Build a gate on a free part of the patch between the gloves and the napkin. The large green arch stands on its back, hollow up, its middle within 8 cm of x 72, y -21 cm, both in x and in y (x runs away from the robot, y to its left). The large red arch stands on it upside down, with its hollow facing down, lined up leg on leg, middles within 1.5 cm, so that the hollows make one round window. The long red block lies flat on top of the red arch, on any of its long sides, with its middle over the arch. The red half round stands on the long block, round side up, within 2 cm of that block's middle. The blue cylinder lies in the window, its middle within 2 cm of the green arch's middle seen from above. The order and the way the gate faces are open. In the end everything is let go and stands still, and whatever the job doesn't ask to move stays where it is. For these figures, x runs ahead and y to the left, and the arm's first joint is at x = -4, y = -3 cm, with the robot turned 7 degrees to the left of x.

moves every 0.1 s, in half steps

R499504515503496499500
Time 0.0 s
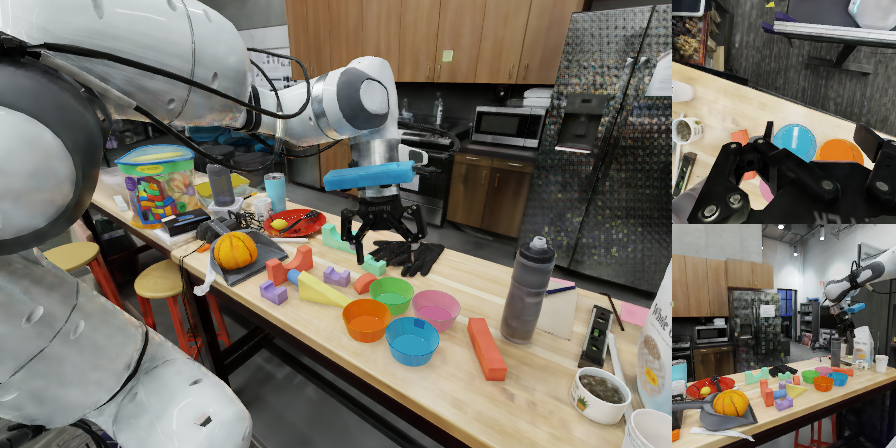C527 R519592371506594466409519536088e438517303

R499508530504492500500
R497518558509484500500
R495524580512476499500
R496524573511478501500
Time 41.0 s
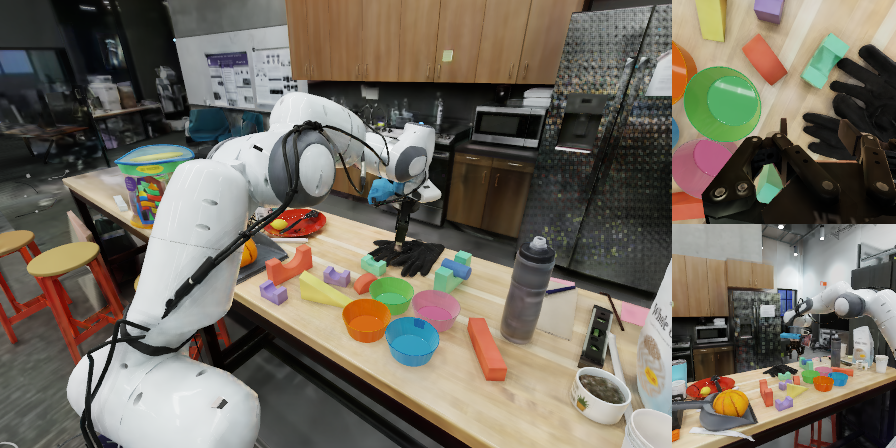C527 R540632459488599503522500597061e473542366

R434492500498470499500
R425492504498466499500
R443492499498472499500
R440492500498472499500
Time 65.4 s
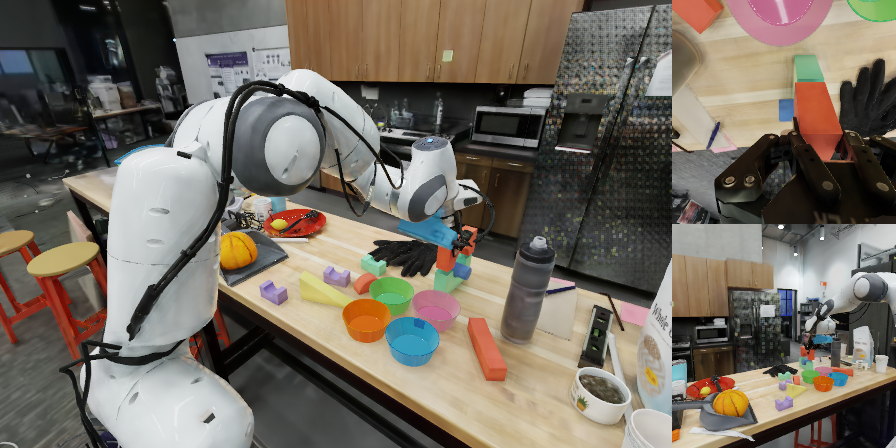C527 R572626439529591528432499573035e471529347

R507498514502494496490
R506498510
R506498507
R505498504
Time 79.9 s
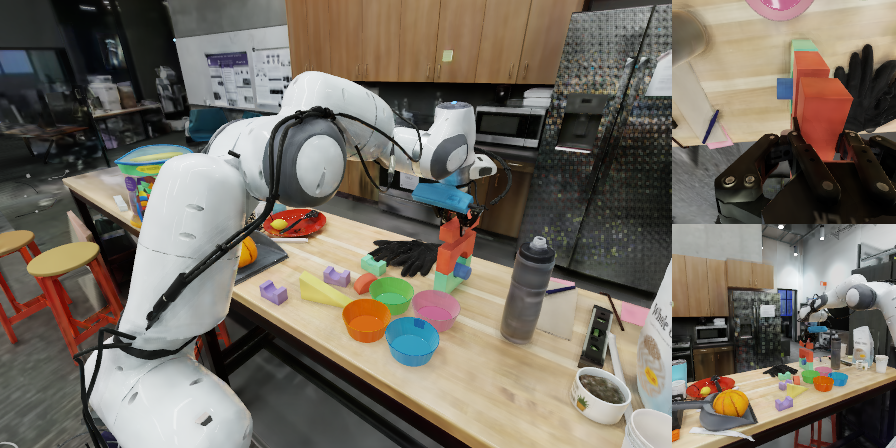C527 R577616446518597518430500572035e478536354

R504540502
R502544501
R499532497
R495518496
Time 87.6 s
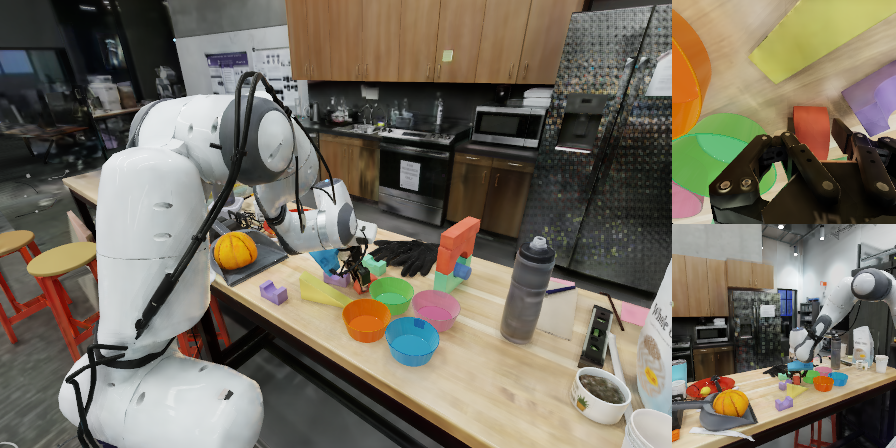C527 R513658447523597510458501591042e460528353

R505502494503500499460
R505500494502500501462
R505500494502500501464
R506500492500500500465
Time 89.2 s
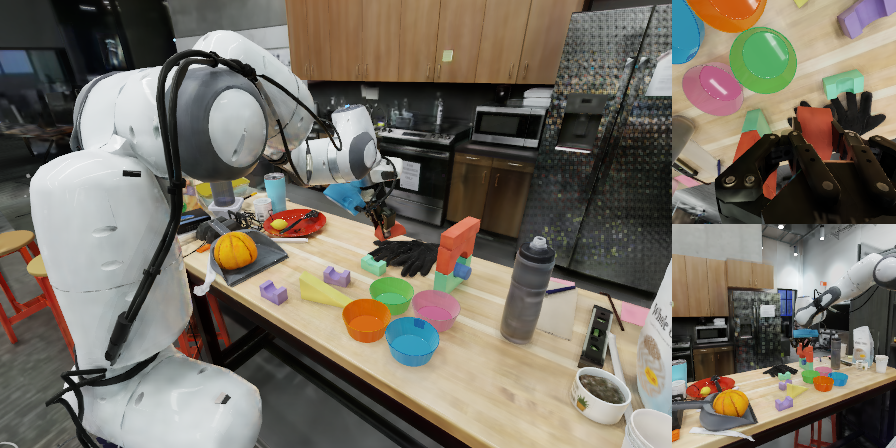C527 R530613446526596514453499588034e456521337

R583466502495482506490
R556482509495486506490
R557486511495484506490
R561484511495484506490
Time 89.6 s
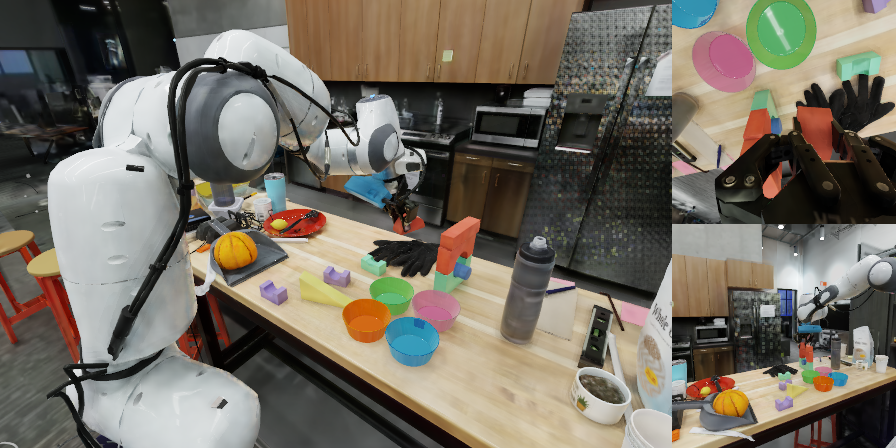C527 R542609445525596515448500585034e459522339

R574478511495482506490
R558482508495486506490
R562480509495484506490
R565480513497484507490
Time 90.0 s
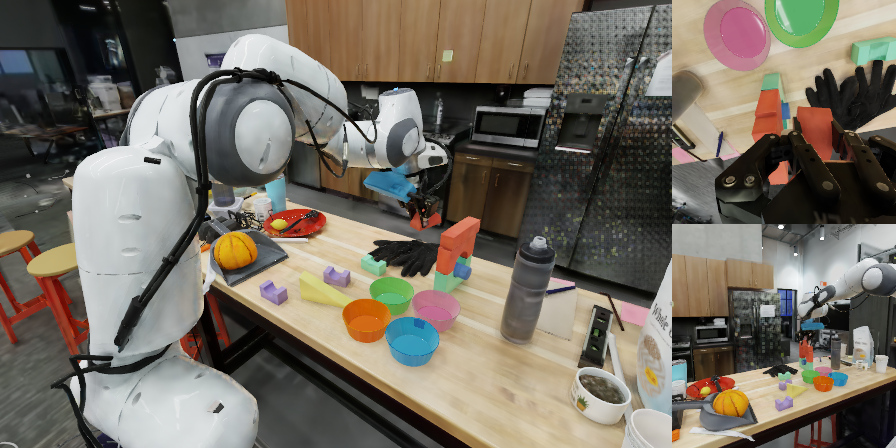C527 R553606445524596516443501582034e463524343

R575476514497482505490
R558482512497484505490
R560484513497484505490
R559484515497484507490
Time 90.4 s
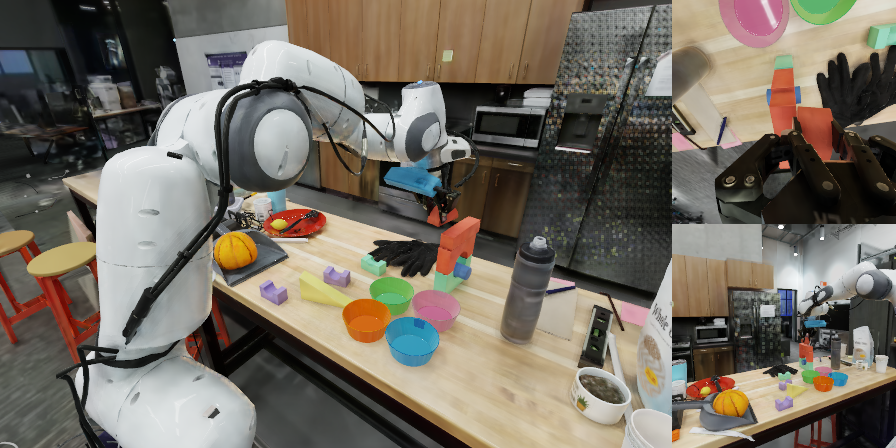C527 R565604444523596517439501579034e468527346

R561484516497484507490
R550486515497486507490
R542492518499486506490
R533496518499486506490
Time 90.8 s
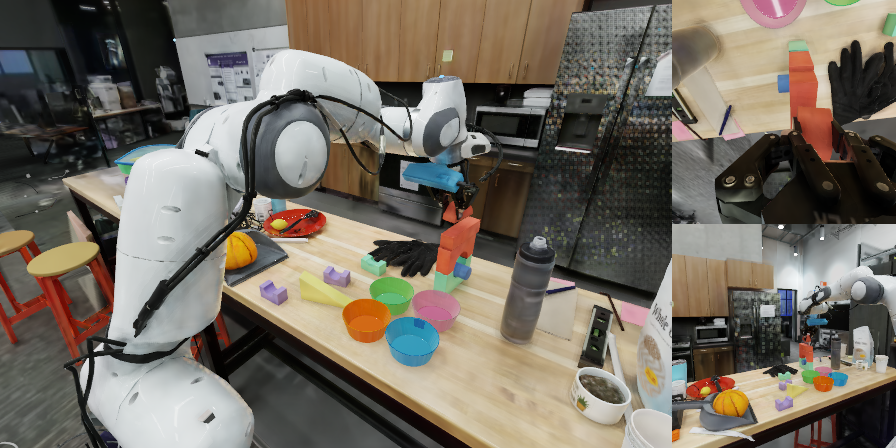C527 R574602444523596517436502577034e473531350

R525498516499488506490
R519498516499488506490
R508498515498490508490
R499504515498490508490
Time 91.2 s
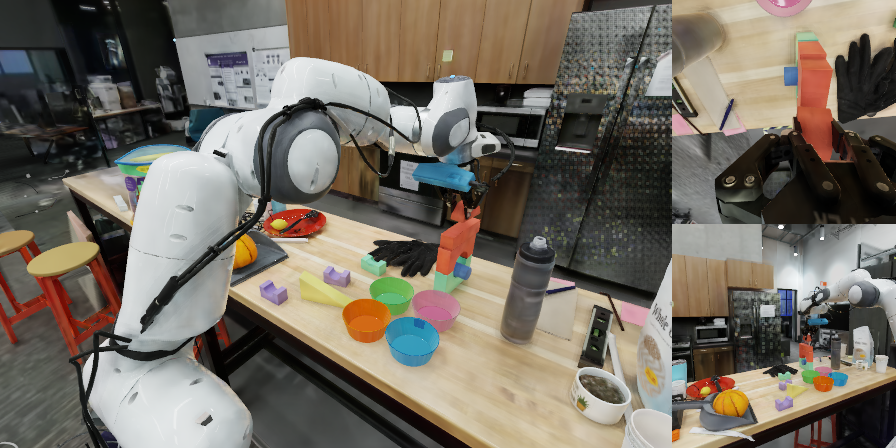C527 R579602444522596517434502575034e476533352

R495508515501492507490
R491514514501492507490
R490516513501492507490
R490514513501492507490
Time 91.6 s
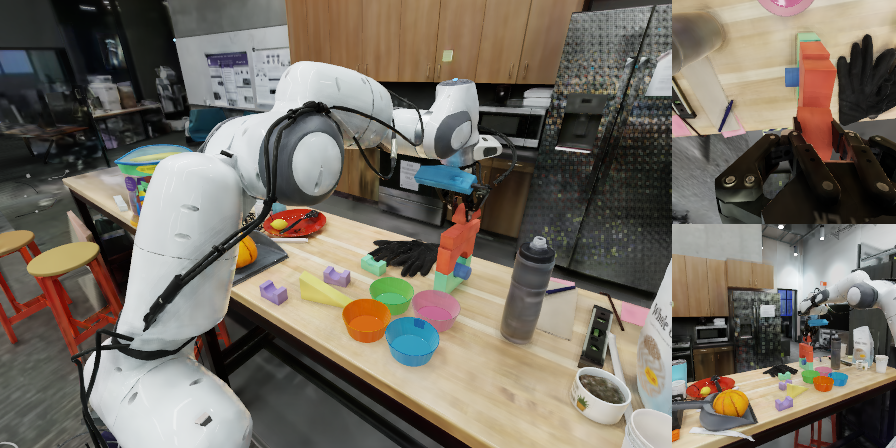C527 R580604444522596516433502575034e477534353

R489508515502492505490
R489504515502494505490
R489500515502494505490
R489498515503494504490
R489498515503494504490
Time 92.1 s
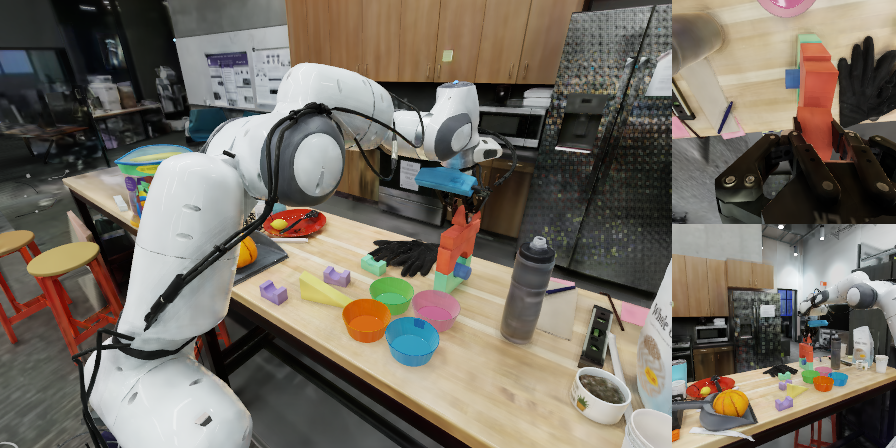C527 R580605444521596516433502574034e477535353

R489498515503494504490
R491498514503494504490
R493498510
R496500505
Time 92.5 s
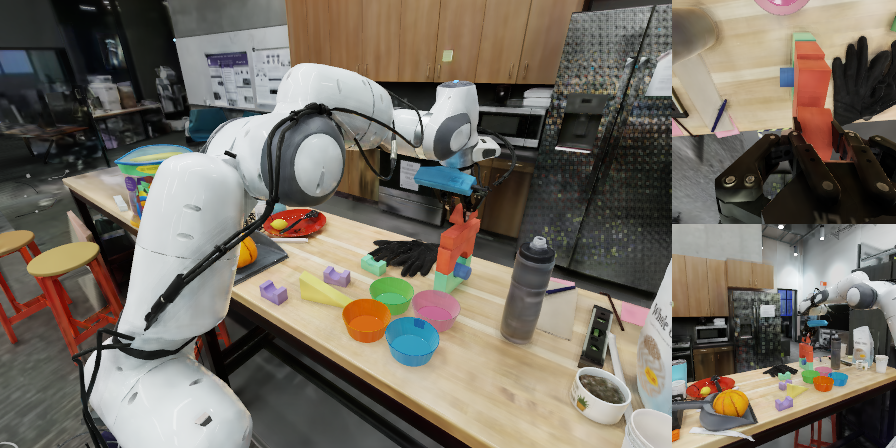C527 R579605446520596518432501573034e477535353

hold
hold
hold
hold
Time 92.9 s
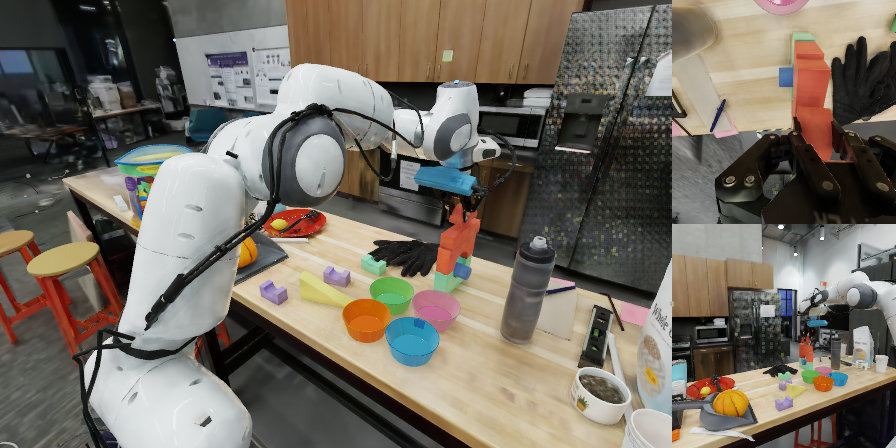C527 R578605446519596518431500572034e477535353

hold
hold
hold
R498514499
R498530499
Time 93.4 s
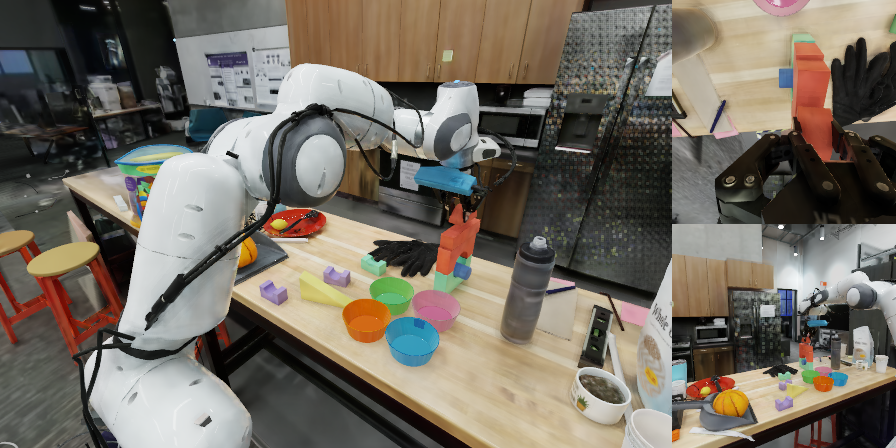C527 R578605446519597518431500572034e478535354

R496538498
R496542498
R498532499
R500518500
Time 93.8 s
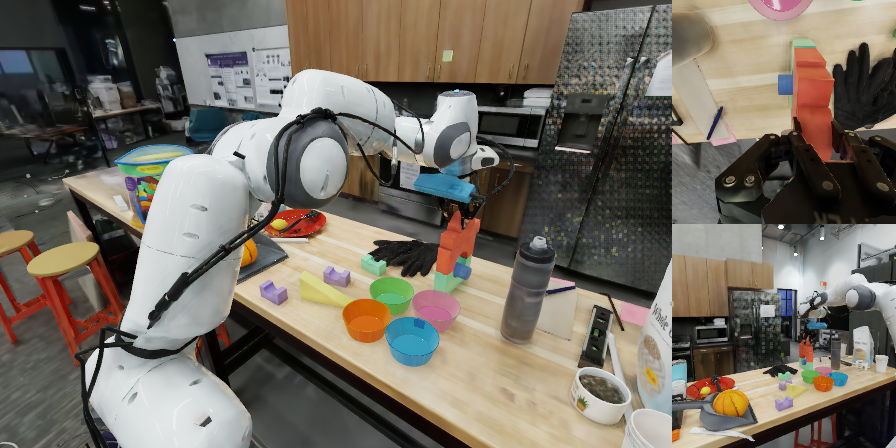C527 R578610446518597516431500572034e478536355

R500508500504500497525
R498508499504500497524
R498508499504500497524
R498508499504500497517
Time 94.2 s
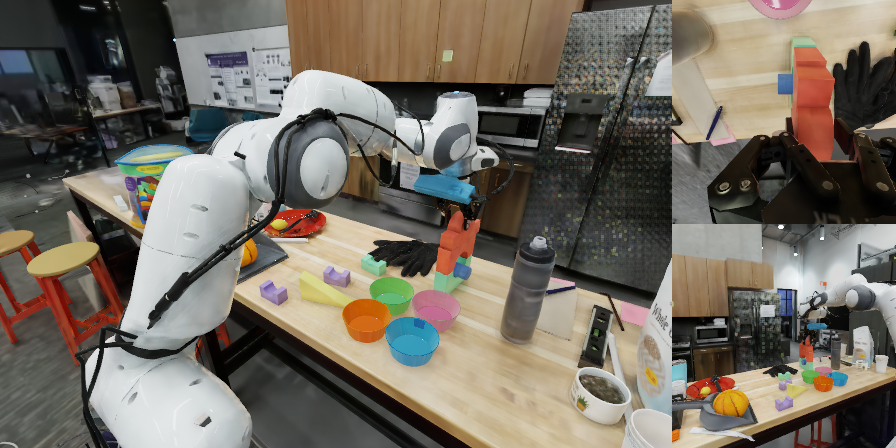C527 R578611447518597517431500572054e478536355

R499490497504500497509
R497472496
R493442492
R488418488
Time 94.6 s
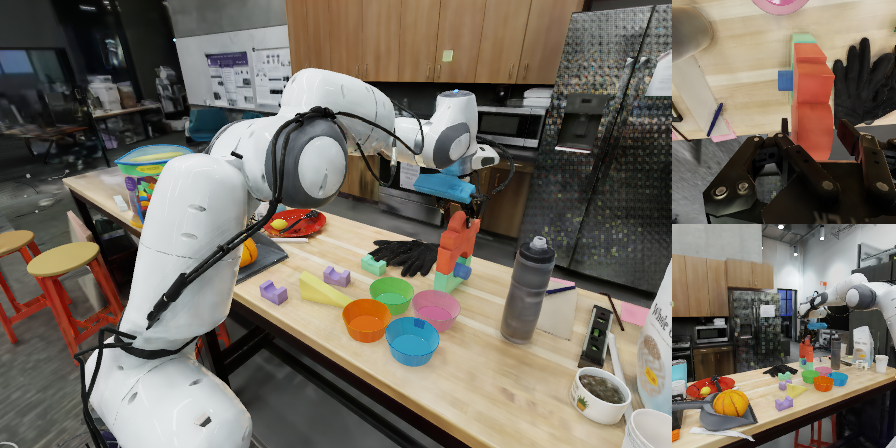C527 R578608447519596518431500573059e478535354

R474402476
R462394464
R454404456
R451418450495500502500
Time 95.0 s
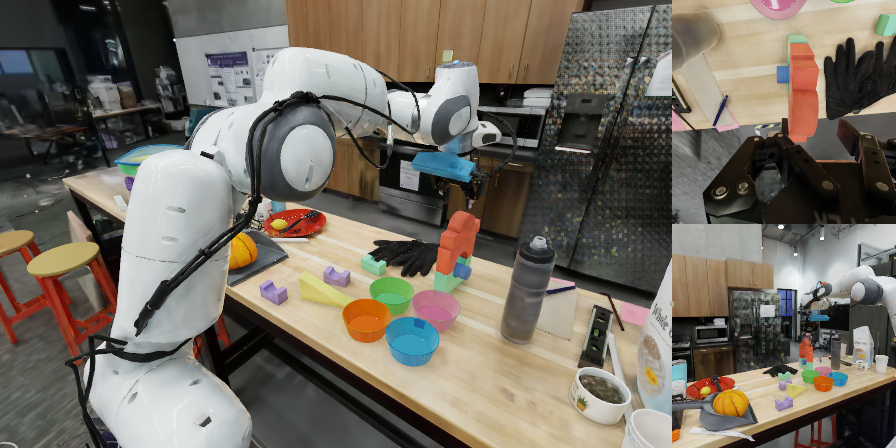C527 R575594444519596521431498572059e474531349

R460450459493500501500
R471478468491500500500
R480496477491502500500
R486504482491502500500
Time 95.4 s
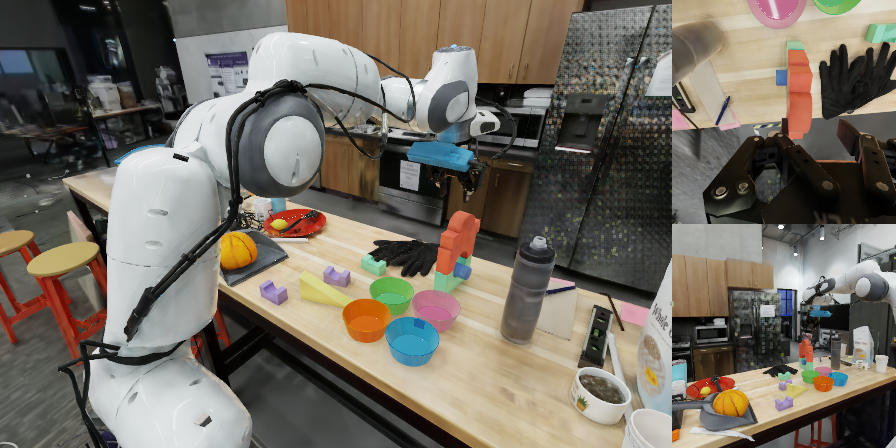C527 R572589442519596521431498572059e472528346

R490504484491502500500
R492500485492502498500
R493496488
R494496490
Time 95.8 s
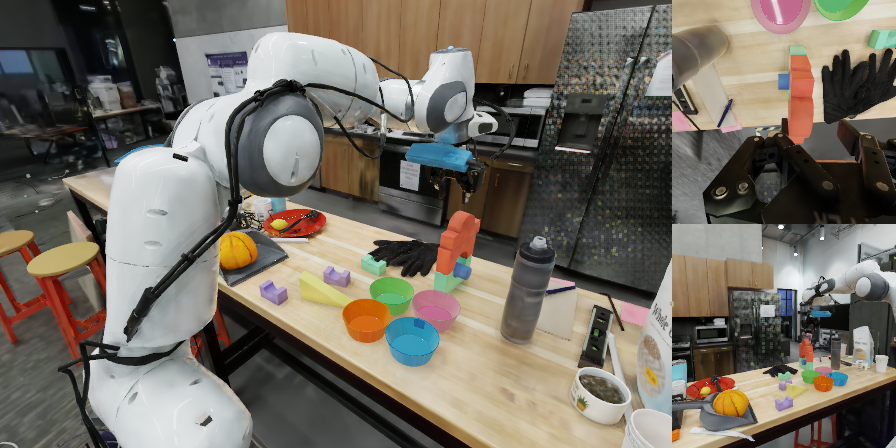C527 R571590440519597518430500572059e471528346

R497496492
R499498493
R502500496
hold
